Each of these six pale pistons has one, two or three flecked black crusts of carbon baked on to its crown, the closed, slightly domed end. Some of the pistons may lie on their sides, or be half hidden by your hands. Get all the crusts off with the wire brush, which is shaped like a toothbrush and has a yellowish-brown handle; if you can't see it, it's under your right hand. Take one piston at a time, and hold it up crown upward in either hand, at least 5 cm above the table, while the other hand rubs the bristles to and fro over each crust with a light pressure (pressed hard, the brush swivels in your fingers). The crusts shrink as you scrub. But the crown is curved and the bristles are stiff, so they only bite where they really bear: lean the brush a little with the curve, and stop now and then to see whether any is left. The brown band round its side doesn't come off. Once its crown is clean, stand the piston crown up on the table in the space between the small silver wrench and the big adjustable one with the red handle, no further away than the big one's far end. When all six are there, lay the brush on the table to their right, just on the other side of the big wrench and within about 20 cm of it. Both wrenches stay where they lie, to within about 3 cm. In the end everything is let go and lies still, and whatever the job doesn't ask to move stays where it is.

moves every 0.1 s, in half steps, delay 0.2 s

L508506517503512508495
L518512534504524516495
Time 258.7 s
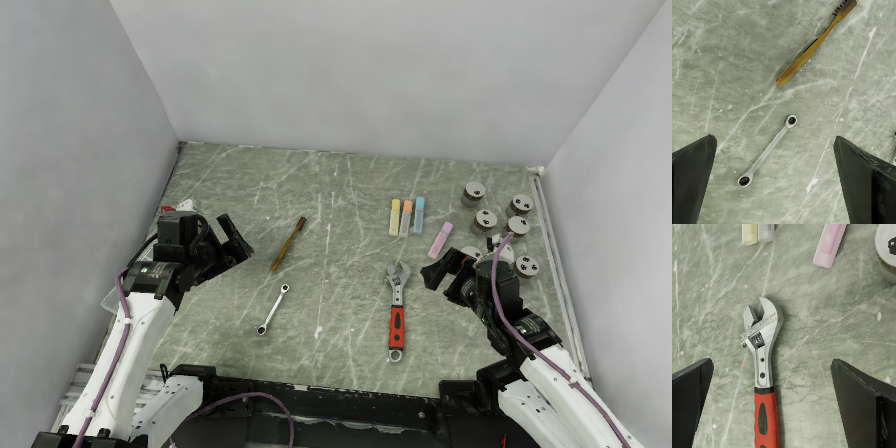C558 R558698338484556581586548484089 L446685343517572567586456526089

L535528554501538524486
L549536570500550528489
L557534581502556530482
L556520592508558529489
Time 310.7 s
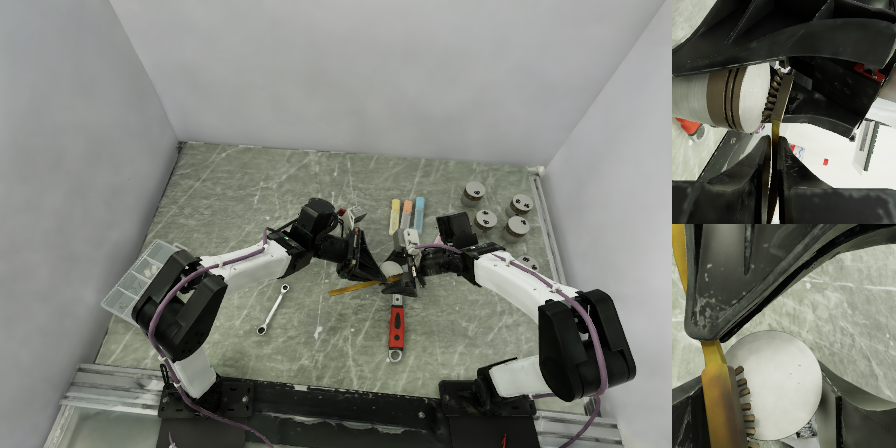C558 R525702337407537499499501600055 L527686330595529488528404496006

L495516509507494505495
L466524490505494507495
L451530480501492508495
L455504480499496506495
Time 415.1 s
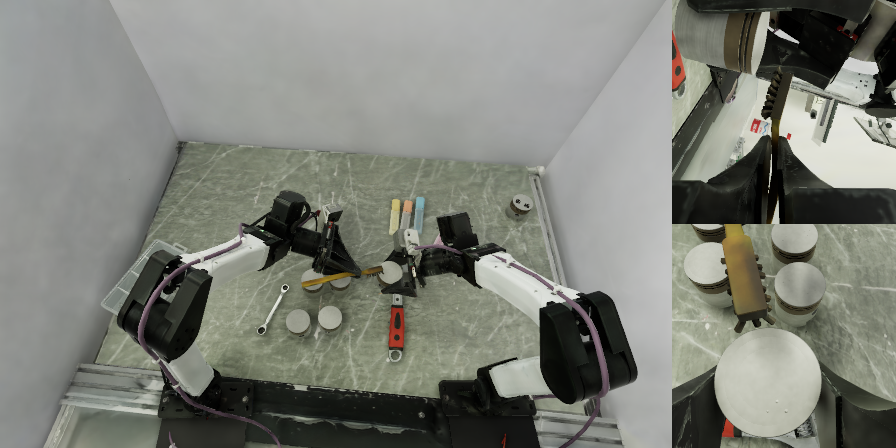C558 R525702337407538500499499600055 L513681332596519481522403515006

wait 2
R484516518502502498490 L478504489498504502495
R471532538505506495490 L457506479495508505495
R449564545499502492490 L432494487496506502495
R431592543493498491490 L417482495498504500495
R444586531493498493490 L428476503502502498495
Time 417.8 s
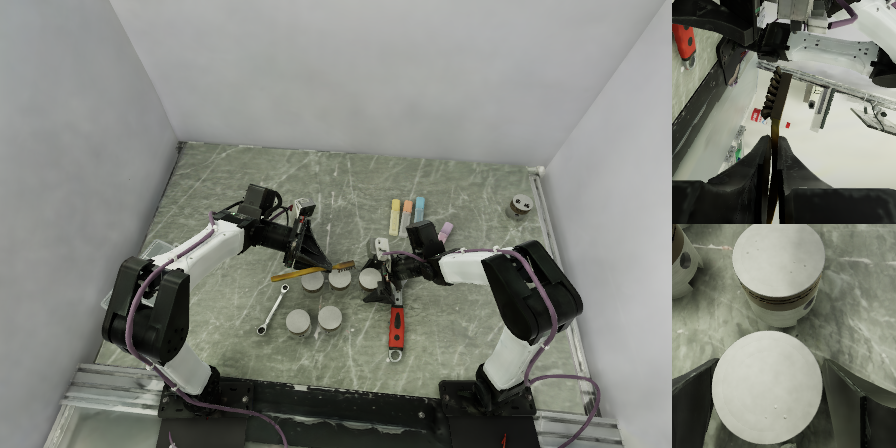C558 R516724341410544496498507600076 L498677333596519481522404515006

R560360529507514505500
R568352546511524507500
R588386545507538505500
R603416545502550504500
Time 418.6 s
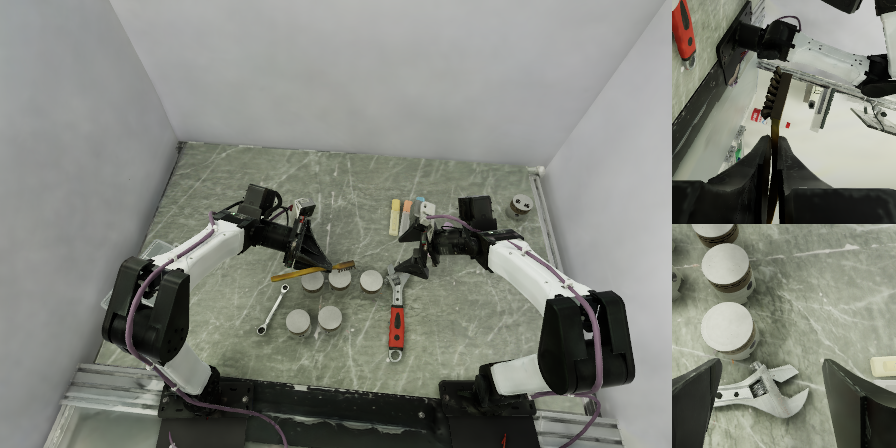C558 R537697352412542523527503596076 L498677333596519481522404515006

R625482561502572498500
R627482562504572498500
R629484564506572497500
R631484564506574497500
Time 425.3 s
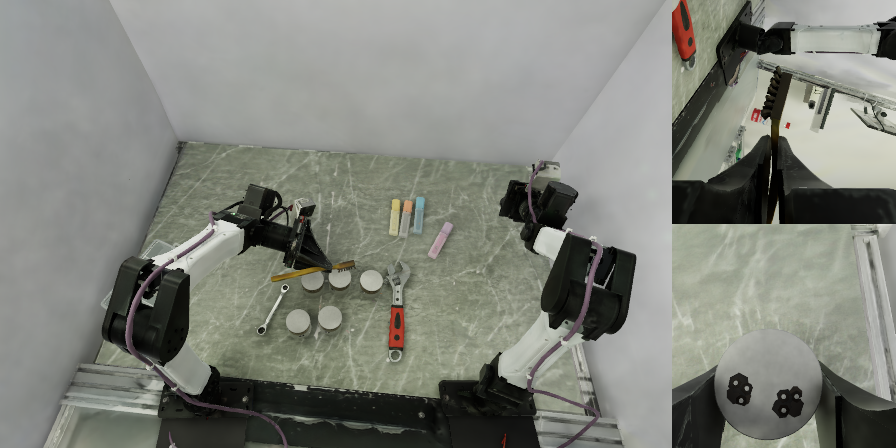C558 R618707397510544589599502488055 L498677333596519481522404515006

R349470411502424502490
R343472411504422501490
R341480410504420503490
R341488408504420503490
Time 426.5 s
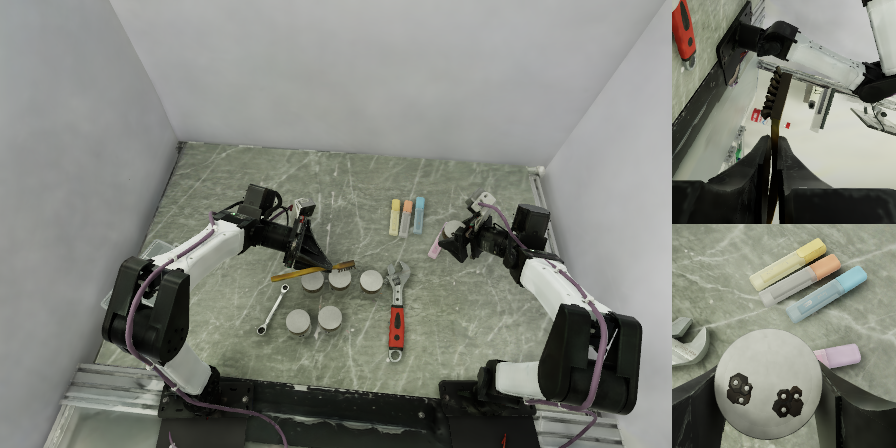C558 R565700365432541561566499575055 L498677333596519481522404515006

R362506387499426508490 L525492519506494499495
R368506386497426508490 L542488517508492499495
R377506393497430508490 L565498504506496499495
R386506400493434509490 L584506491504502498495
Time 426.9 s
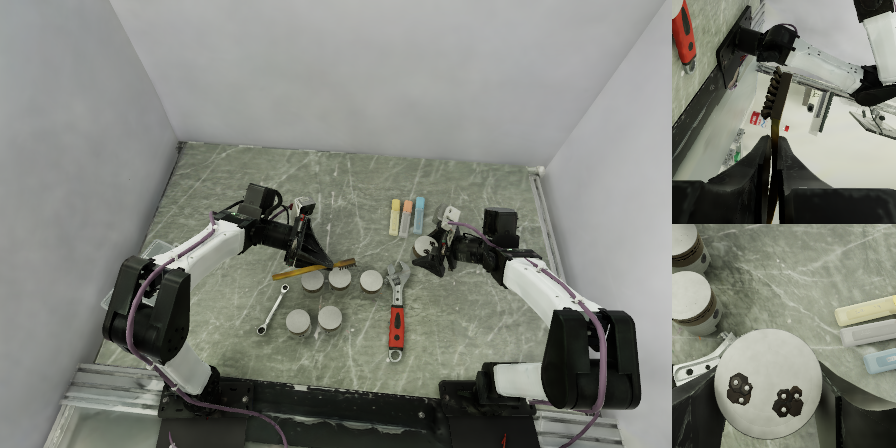C558 R545701353416541536538497593055 L499677335597519483522404516006

R409502419493448509490 L574512494504502498495
R427494435493458509490 L559518504502500498495
R455488451493472509490 L534512512
R471486461493480509490 L518500512
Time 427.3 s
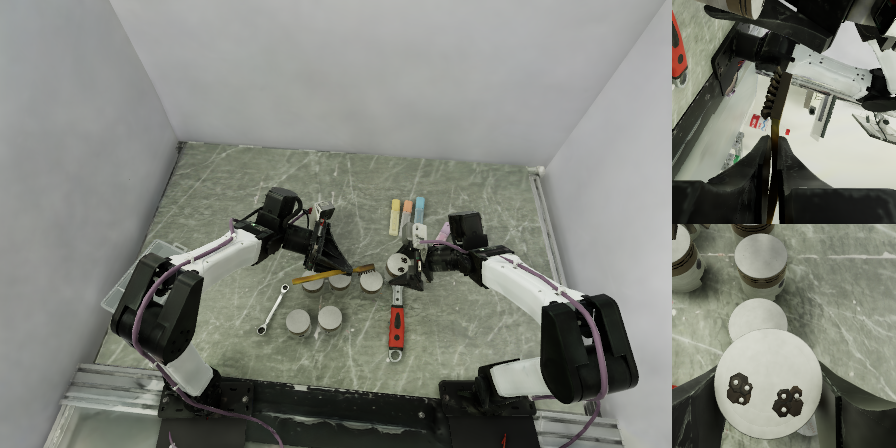C558 R530704343409541511511497599055 L510679332596519480523404516006

R482486466491486509490 L511492507506498497495
R485488466491486507490 L508492503506500497495
R485488466491488507490 L506492501506500499495
R485488466491488507490 L506492501506500499495
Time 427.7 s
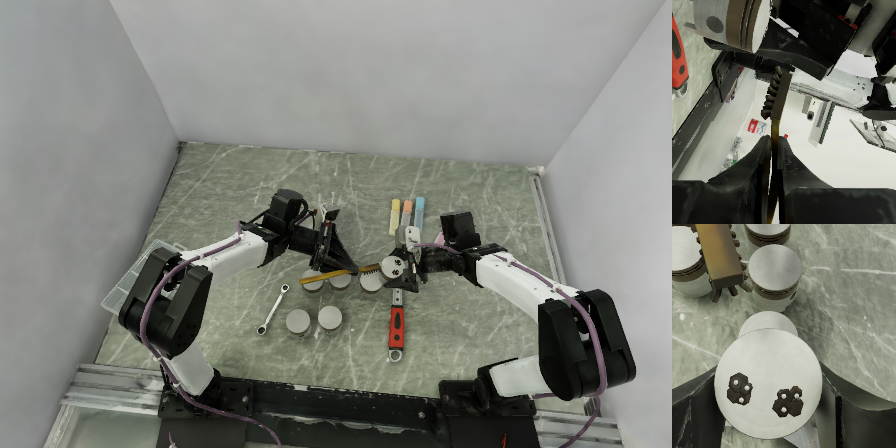C558 R528704342409541507506496600055 L512681334596519481523404517006

R486488470491488507490 L506494501
R491490477493492507490 L504492503
R494490487497496504490 L502492504
R497494494 L502492504
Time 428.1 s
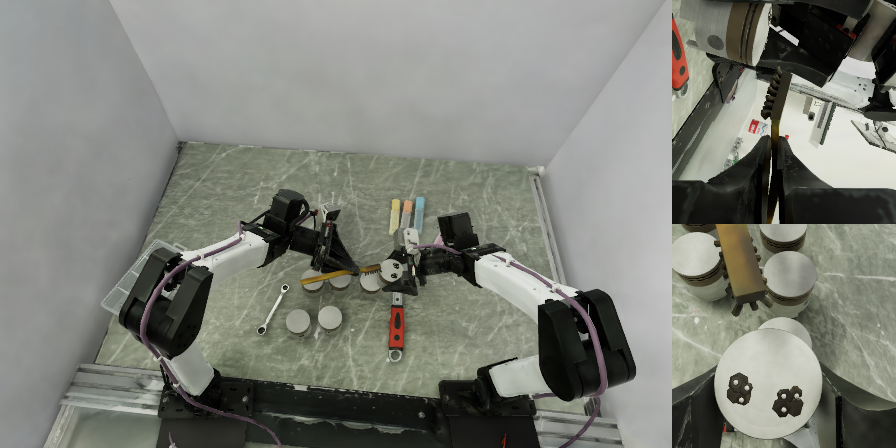C558 R526704338408539502502499600055 L513681333596520481523404517006

R500496498 L501492504
L501492504
L500492502
L500492502
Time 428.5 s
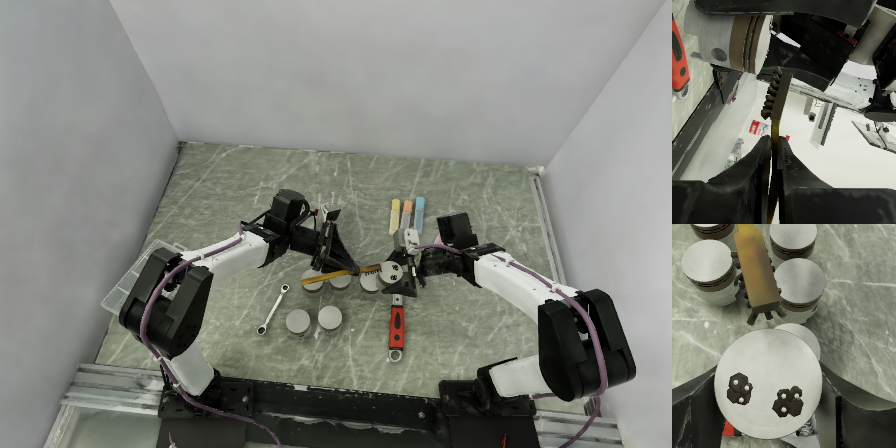C558 R525703337407538500500501600055 L513681333596520481523404517006

L500492502
L500492502
L500494502
R502504502
R502504502
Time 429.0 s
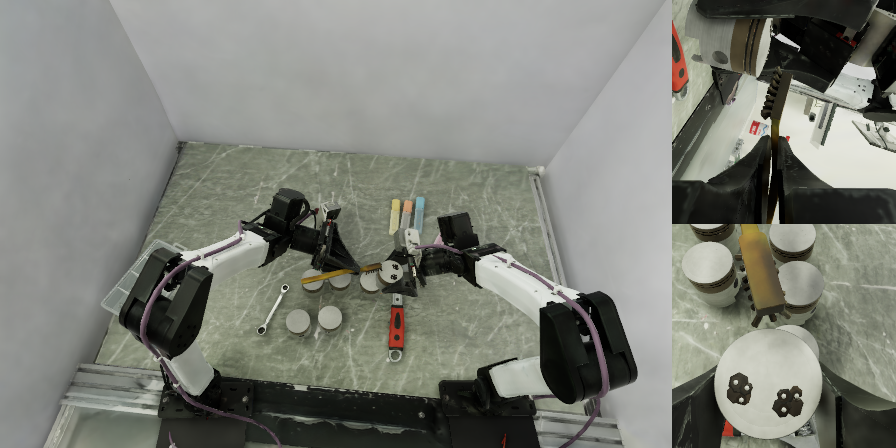C558 R525702337407538500500499600055 L513681334596520482523404516006

R502504502
R502504500
R502504500 L533506502493498509495
R500504502 L565514504484498518495
R500504502 L594518494484502520495
R500504502 L603532485482506520495
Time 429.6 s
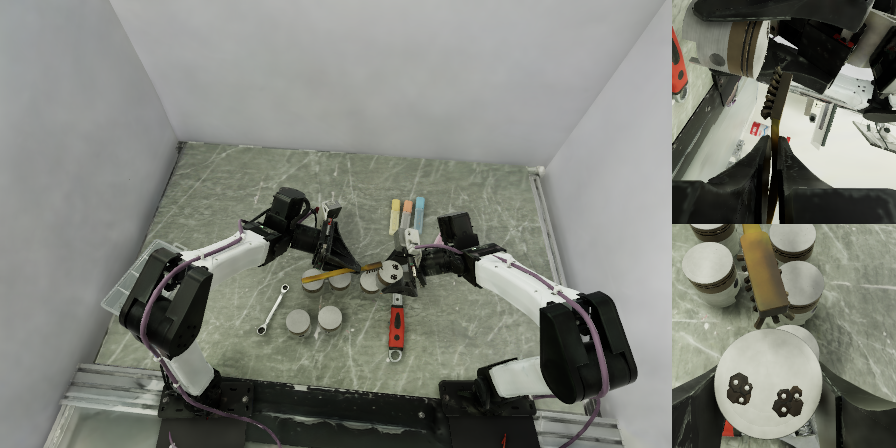C558 R525702337407538500500500600055 L515680334596520482523404514006

L562554484478506519495
R502504502 L525562489476504517495
R500504502 L485554536475494511495
L463542575479486507495
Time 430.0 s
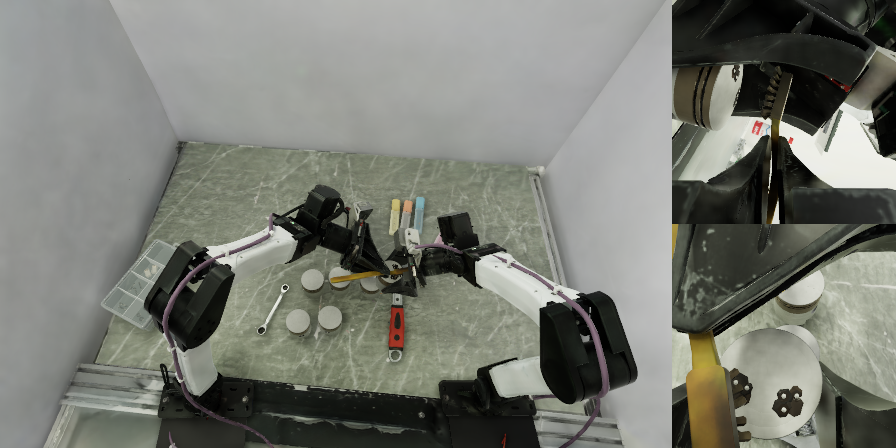C558 R525702337407538500501500600055 L529680331594525475529405514006

L475530560485486506495
L493518523489492506495
R501504496 L512518468489502509495
R501504496 L522516437489512509495
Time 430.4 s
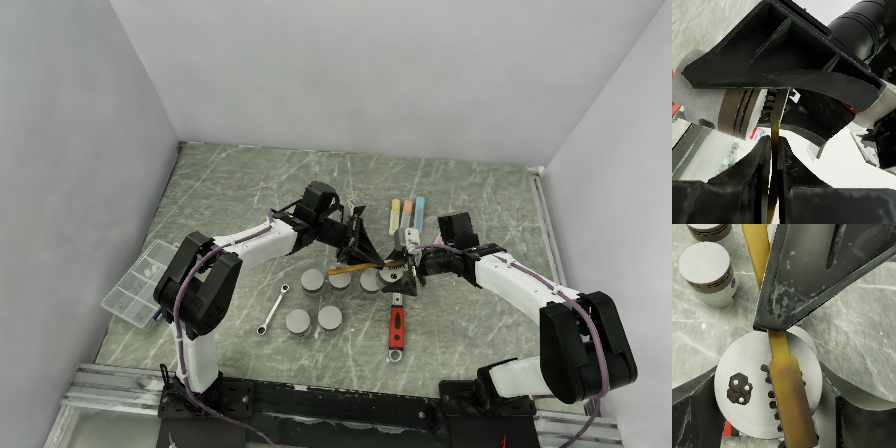C558 R525702338407538501501499600055 L526684339594525479530407520006

L500518482487504506495
L473518538484494504495
L475516540489488506495
L490516519491490507495
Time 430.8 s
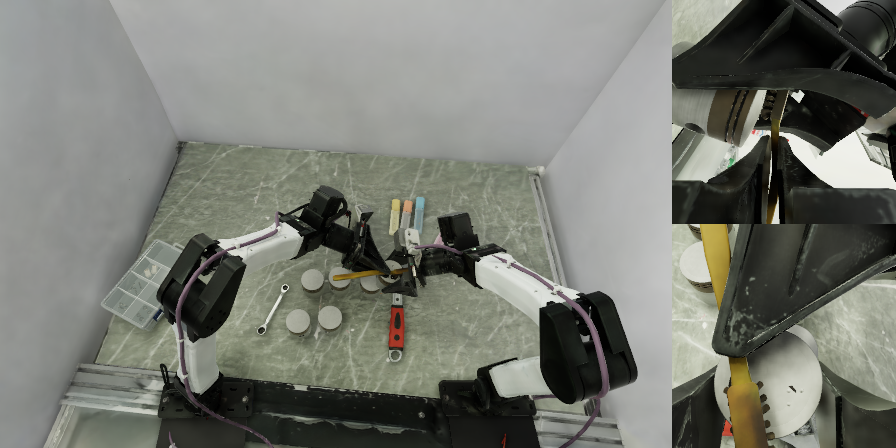C558 R525702337407538501501499600055 L529684334593526475532407520006

L510518464491504507495
L520518437489512507495
L497518480487504506495
L472518536484492504495
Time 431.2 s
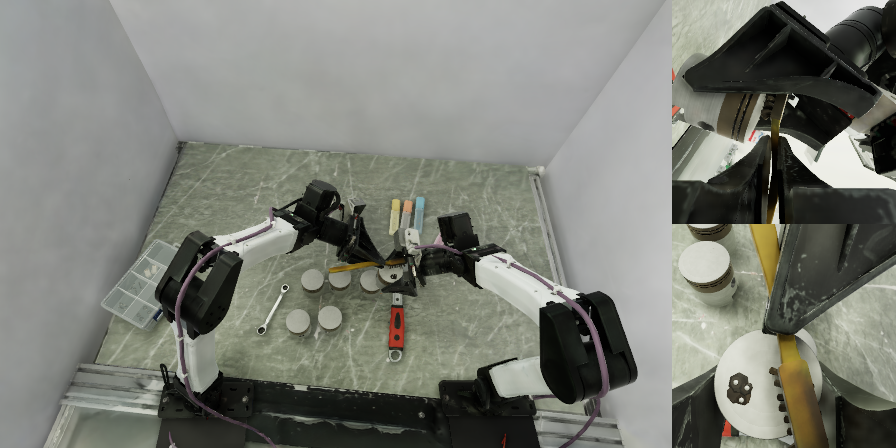C558 R525702338407538501501499600055 L528684338594527478531407521006

L474518536487490506495
L490516517491492507495
L512516466489504507495
L520516439489512507495
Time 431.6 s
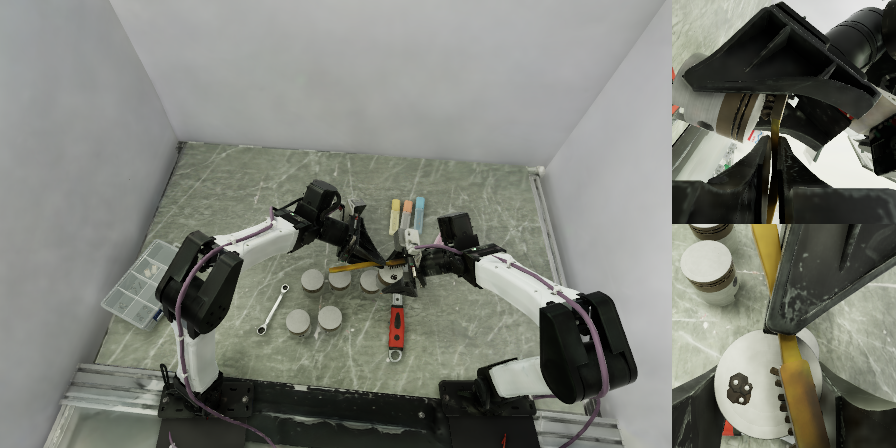C558 R526702337407538501501500600055 L527684339594527479532408522006

L500518484487504506495
L473518538484494504495
L475518540487490506495
L490516519491492507495
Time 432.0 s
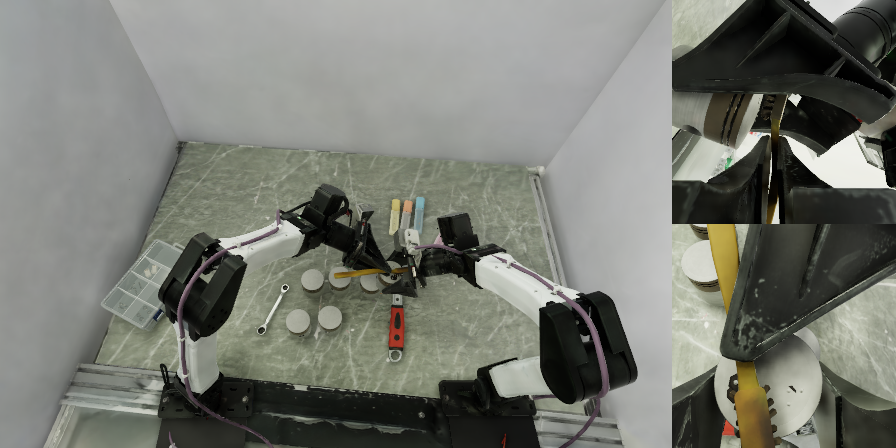C558 R526703337408538501501500600055 L530684335593528475533408522006

L515518474499502506495
L527518458505506505495
L509502457518506496495
L486486468530506486495
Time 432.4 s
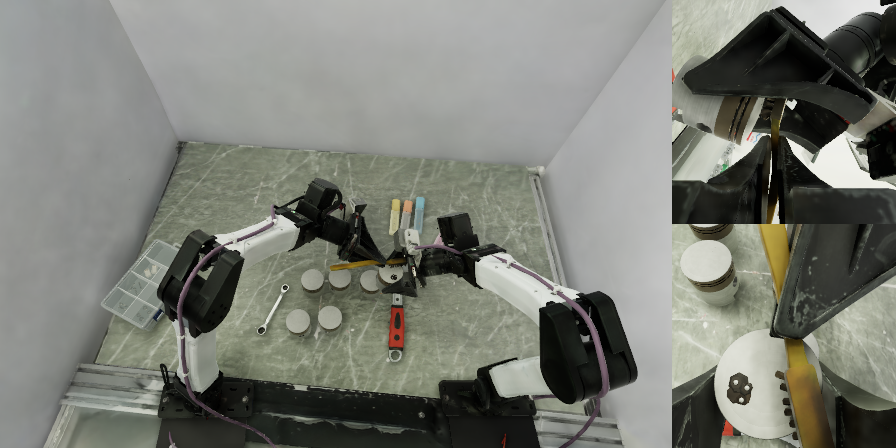C558 R526702337407538501501500600055 L528684339593528478533409523006

L455488478536500483495
L444492485538498481495
L450522490523496491495
L467548492506494501495
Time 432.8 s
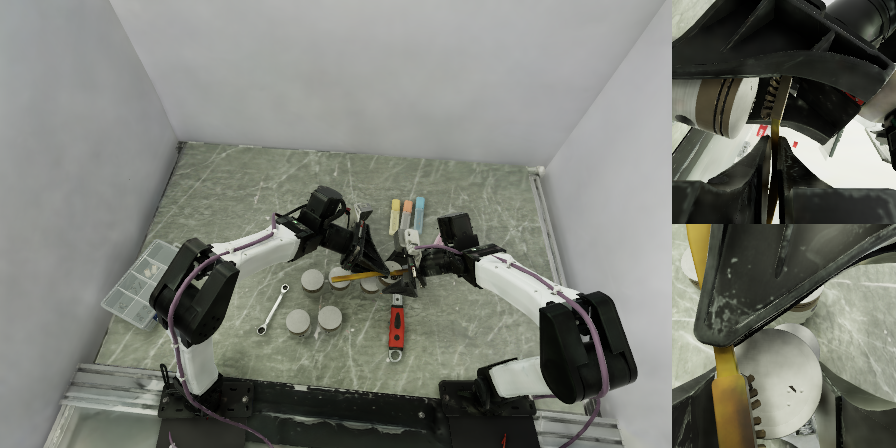C558 R526703337407538501501500600055 L528683332594527477530405511006

L506542501501498504495
L535530508501502506495
L525522507502502502495
L506518499504502499495
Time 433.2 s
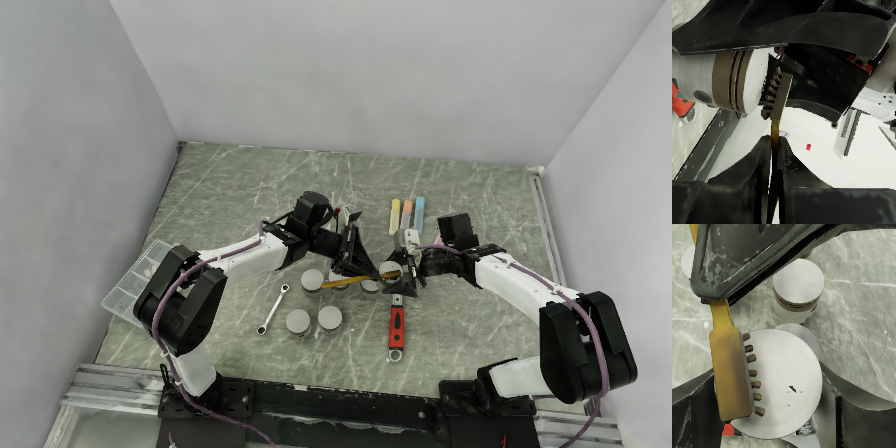C558 R526703337407538501501500600055 L524684331595526481527404505006

L477528491499498504495
L462534487495494507495
L491524493497498506495
L519512506499500506495
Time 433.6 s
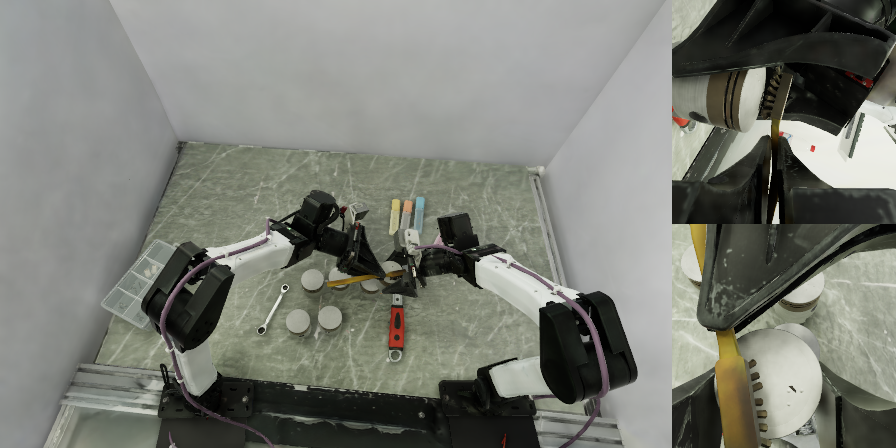C558 R526703337408538501501500600055 L526685331594526480527404502006

R498496502 L515512506501500504495
R498496502 L498512502502500502495
R498496502 L474530487497498504495
R499496504 L462538485493494507495
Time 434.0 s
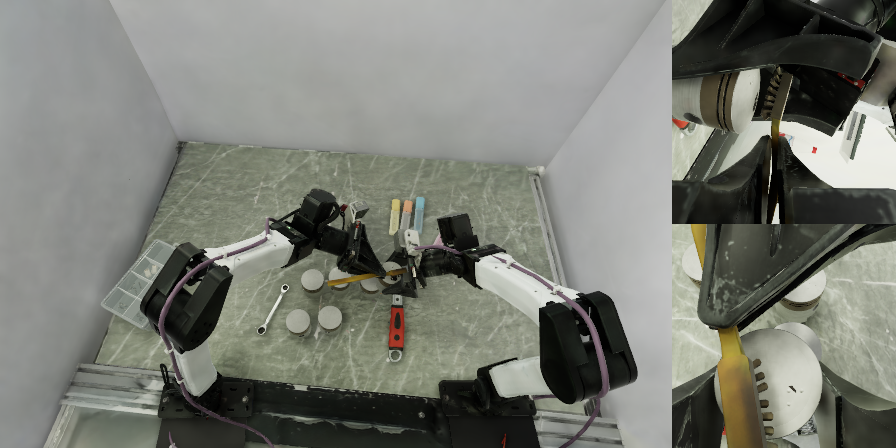C558 R526703337408538501501500600055 L527684332595526481527404500006

R499496504 L489530491495496507495
R499496504 L521510507501500504495
R499496504 L515510506
R499496504 L500512502500500502495
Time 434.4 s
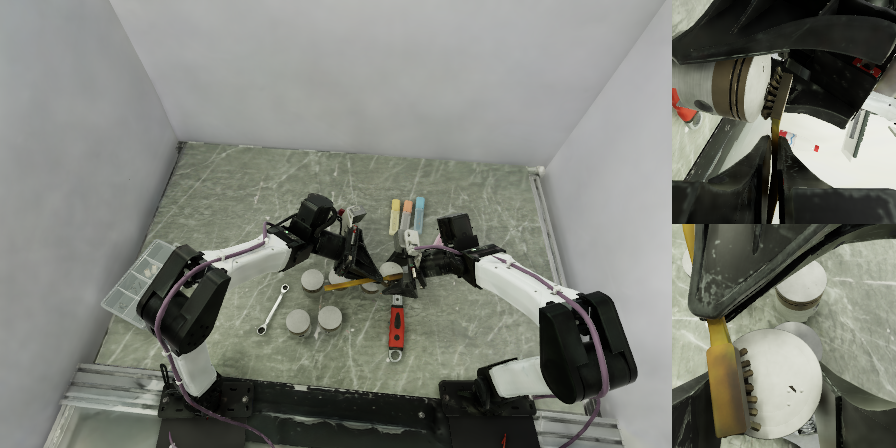C558 R526703337408538500501501600055 L525685330594527481528404501006

R499496504 L476530487495498507495
R499496504 L461538483491494509495
R499496504 L489530491493498509495
R499496504 L521512503499500506495
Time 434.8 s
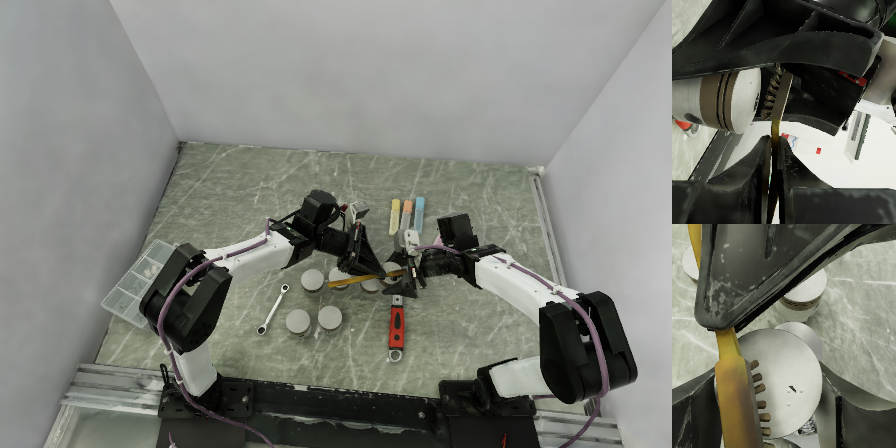C558 R526703337408538500501501600055 L527685331594527481527404499006

R499496504 L515510504501500504495
R498496502 L498512500502500502495
R498496502 L474530485495500505495
L459536477491498507495
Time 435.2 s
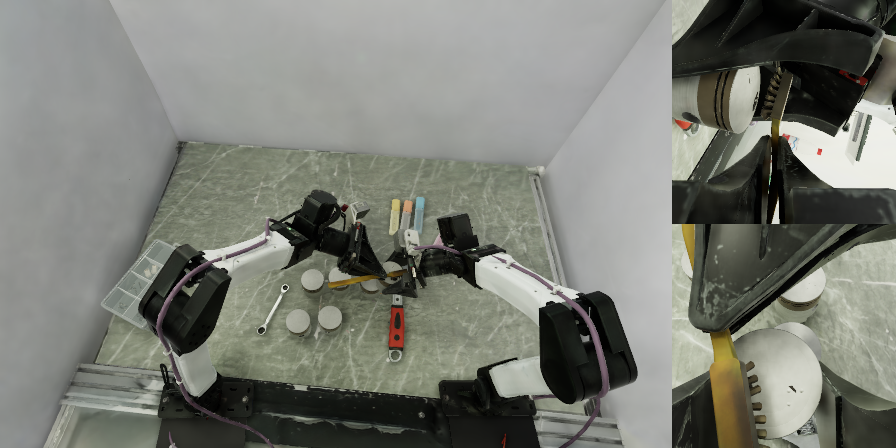C558 R526703337408538501501500600055 L527684331594527481528404498006

L462508473490502501495
L467474478494504497495
L457470491485506492495
L443476499474506489495
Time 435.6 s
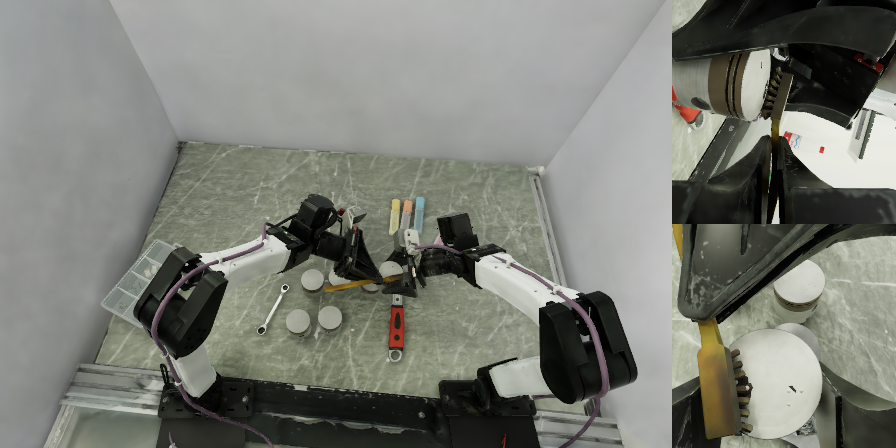C558 R525703337408538501501500600055 L525685329594528481528404498006

L433490513468502490495
L429504515463498493495
L448512501467500496495
L466516486474504499495
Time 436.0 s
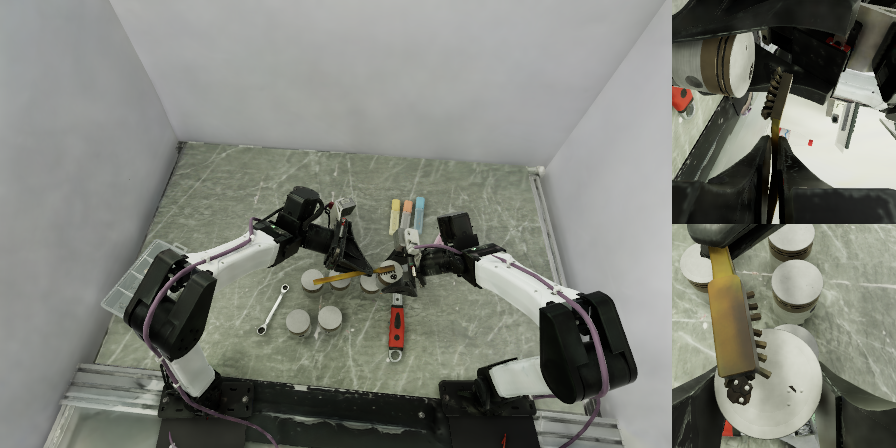C558 R525702337407538501501500600055 L518680333596522481523403502006

L483512480480506499495
L488512481484506500495
L490514483484504500495
L490516483484504502495
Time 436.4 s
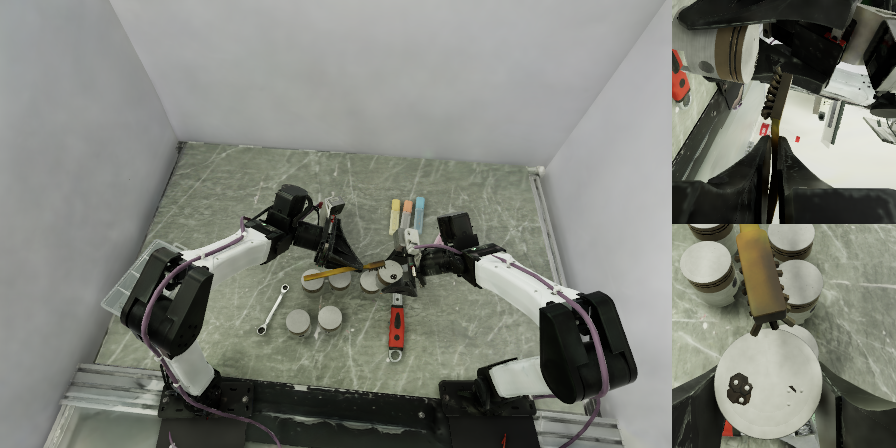C558 R525702337407538501501500600055 L514679334596519481521403508006

L490516485486502502495
L493512493490502501495
L496508499494500501495
L498504502
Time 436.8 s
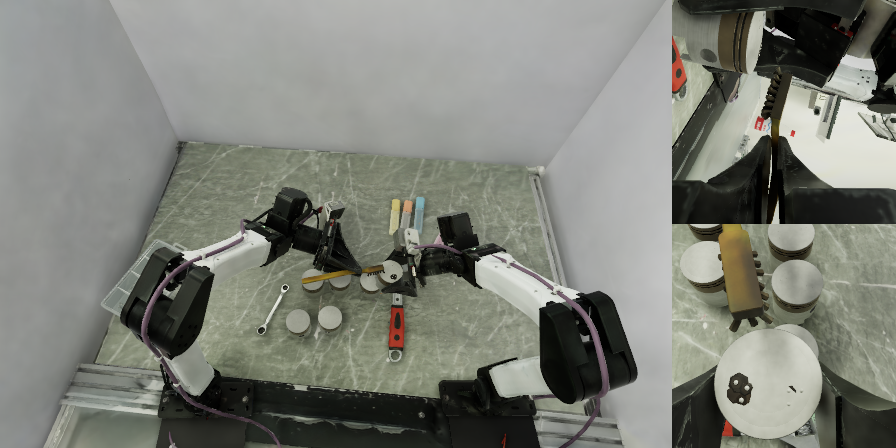C558 R525702337407538501501500600055 L514680332596518478521403512006

L498504502
L500504502
L500504502
L500504502
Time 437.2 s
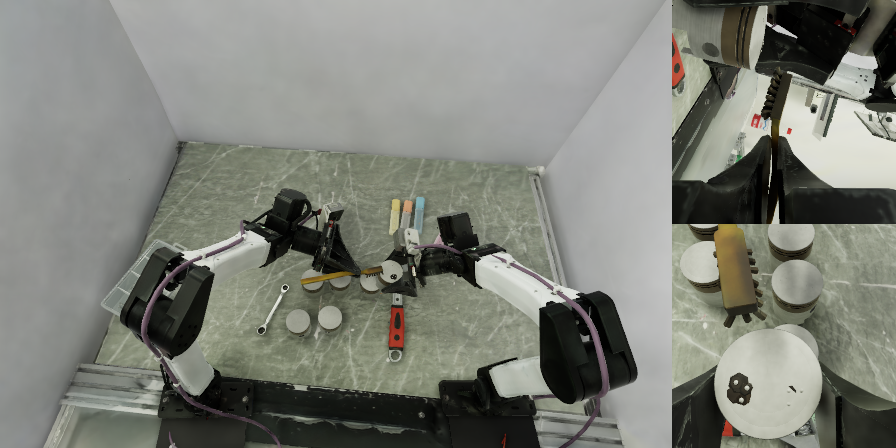C558 R525702337407538501501500600055 L513681332596518478521403514006

L500504502
L500504502
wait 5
L526508511513488506495
L551514522524476513495
L571516515528478513495
L583508501527484509495
L560514498521490503495
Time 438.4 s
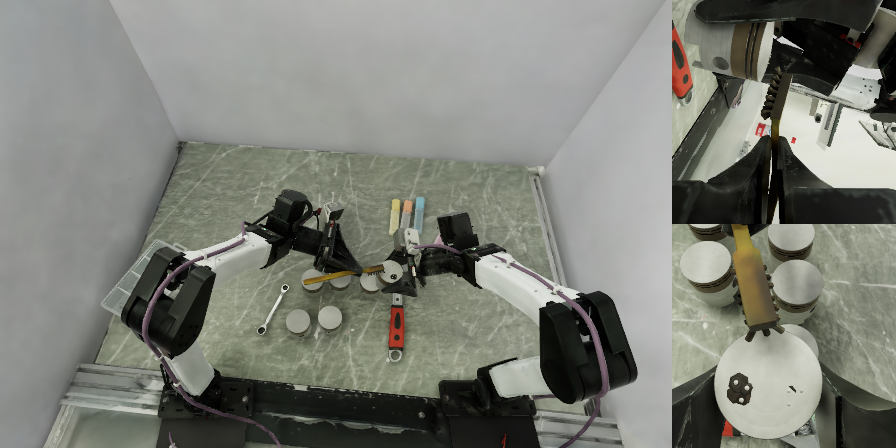C558 R525702337407538501501500600055 L516683333596521483523403511006

L535524506514492502495
L503528510506488503495
L484530504501486508495
L507520509501490510495
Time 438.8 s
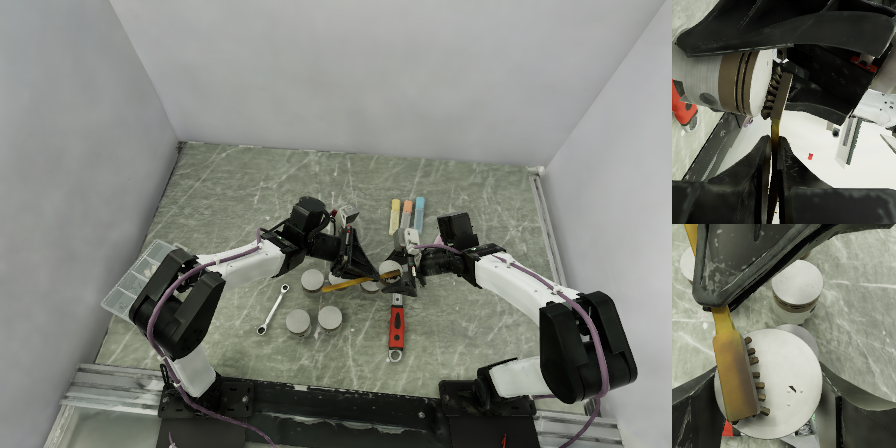C558 R525702337407538501501500600055 L524685331596524486525403503006

L533512518502492512495
L522510513501494510495
L507510509503494508495
L486516502501490510495
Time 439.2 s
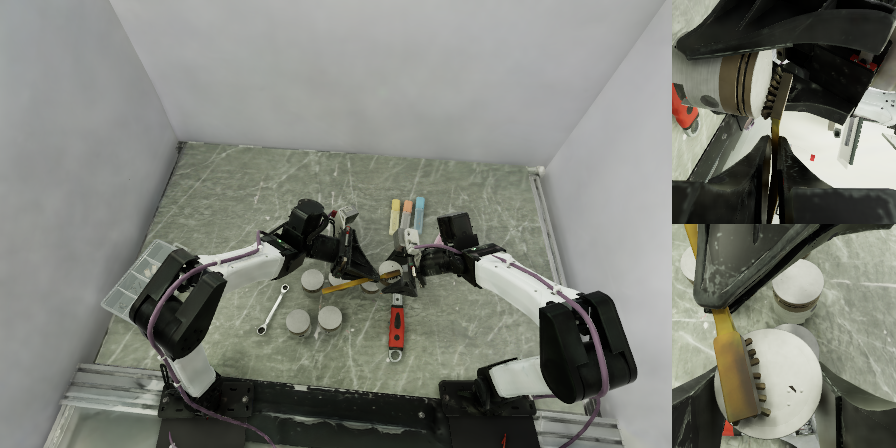C558 R525702337408538501501500600055 L524685331596523487523403502006

L473524497500486512495
L500518502502490512495
L528510513504494512495
L522508511503496510495
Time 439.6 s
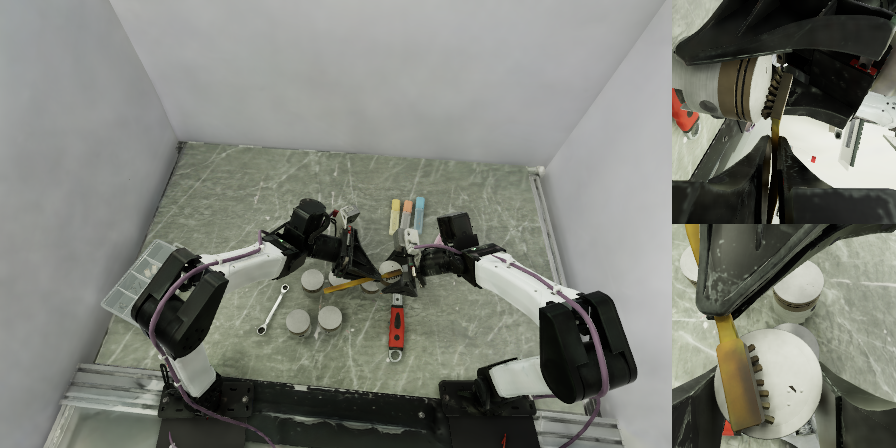C558 R525703337408538501501500600055 L524686331596523488524403501006

L507508507507496507495
L484516498505492509495
L471524496502488512495
L498518498504492512495
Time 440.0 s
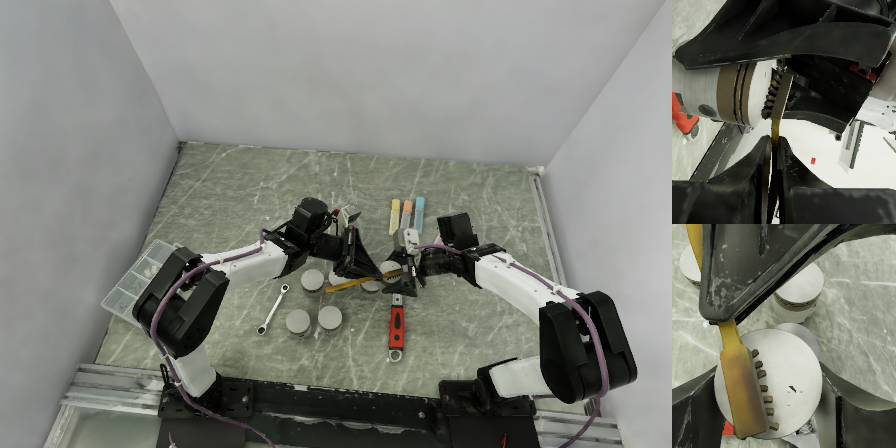C558 R526703337408538501501500600055 L525686332596524488524403501006

L527510509506496511495
L523508509505498509495
L507508505507496507495
L483516490499494508495
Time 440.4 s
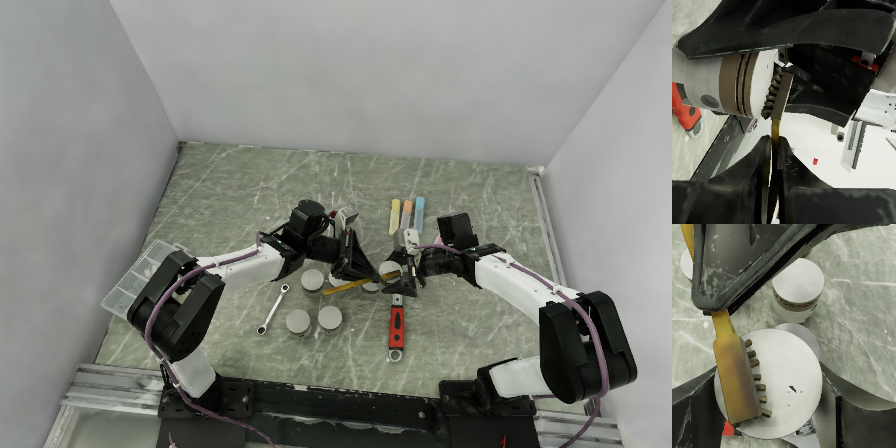C558 R525703337408538501501500600055 L525686331596525489525403501006

L469522480489494511495
L478504489475494513495
L493488507464494515495
L512484531461494513495
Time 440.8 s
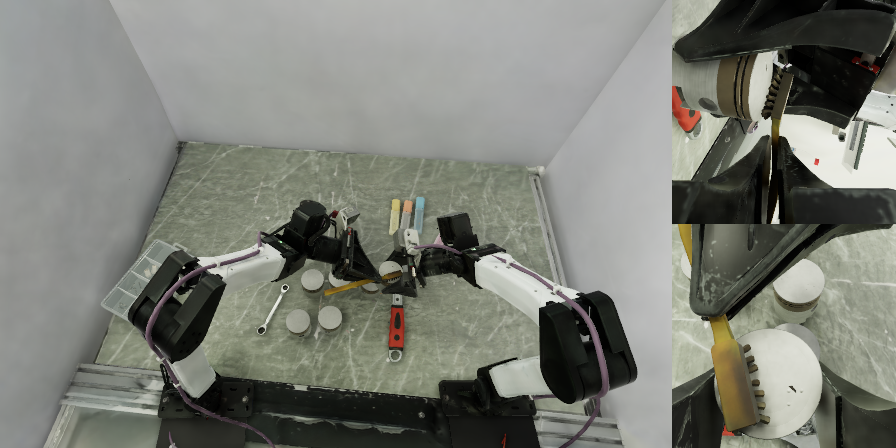C558 R525703337408538501501500600055 L524686330596525489525403501006

L525482549463494511495
L522504546473492508495
L514522532481490509495
L511518493489498507495
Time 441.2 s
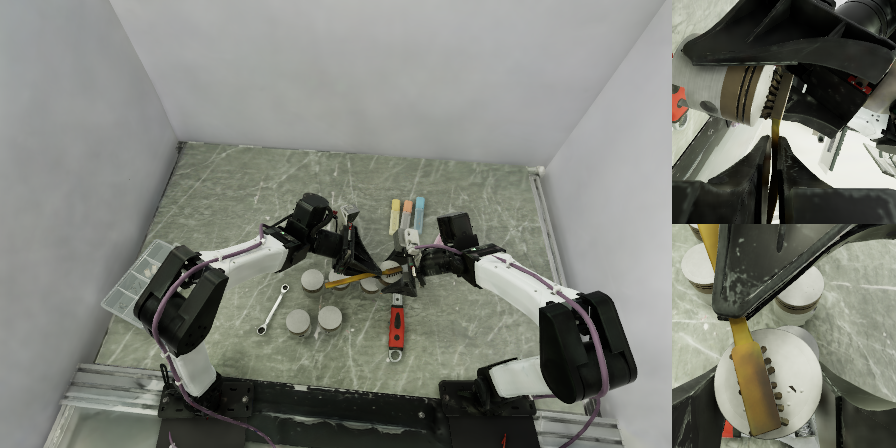C558 R525702337407537500500500600055 L526684334595527486529405515006

L518516469493504509495
L501518508493496509495
L482520551491488507495
L491520537493488509495
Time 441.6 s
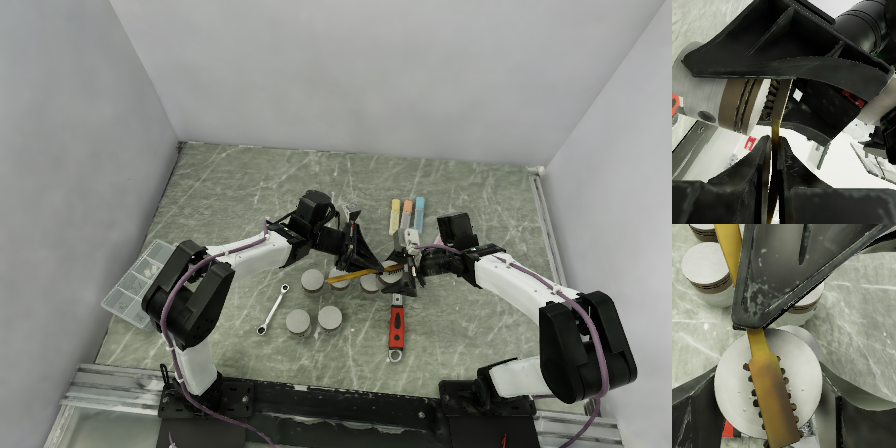C558 R525702337407537500500500600055 L526684335595526485529406520006

L507518519496490513495
L517516488498494514495
L522514467498500514495
L503516508496492515495
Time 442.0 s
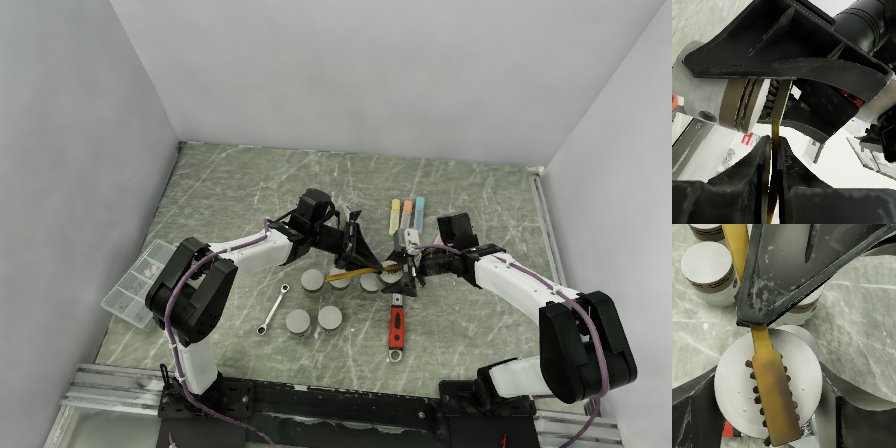C558 R525702337407538501501500600055 L526684336595524482528406522006

L482516551494484513495
R499498504 L491514539496484513495
R499498504 L505516520498486514495
L518514486500496514495
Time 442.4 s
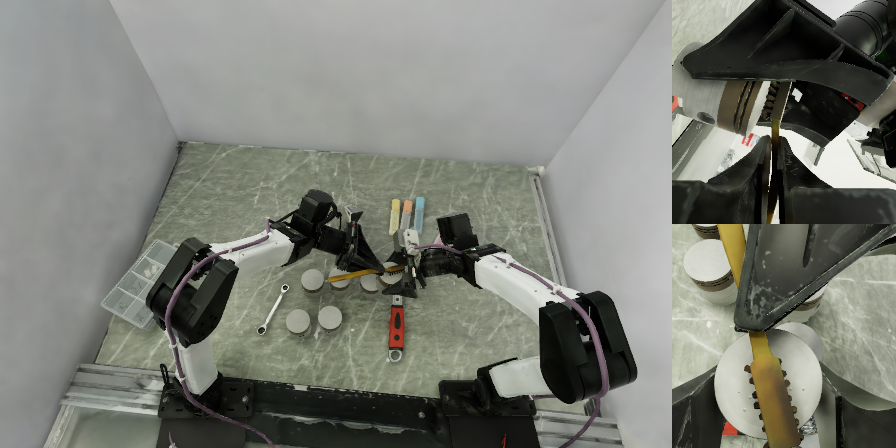C558 R526703337408538500501501600055 L526685336595525483529407523006

L527510456500504514495
L508514499496496513495
R498496502 L487514542493488511495
R499494504 L492512533496488513495
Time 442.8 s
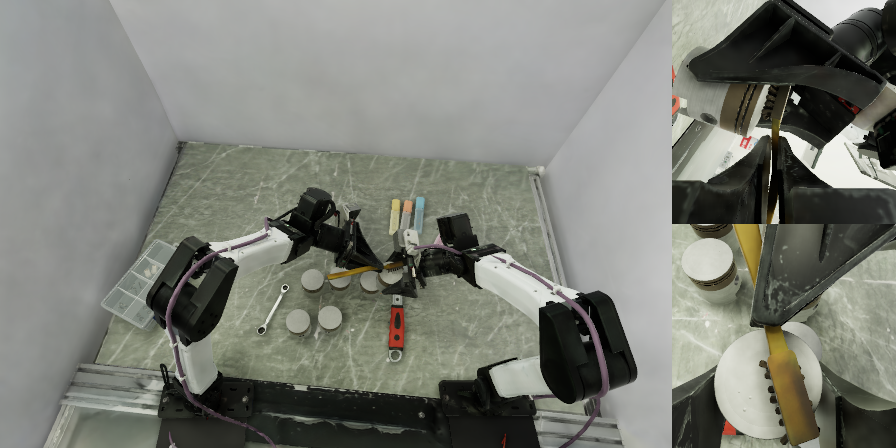C558 R526703337408539500501501600055 L527685337595526484530407524006

R499496504 L506512513498490514495
L518516484498494516495
L527520462498498518495
L524492465506500511495
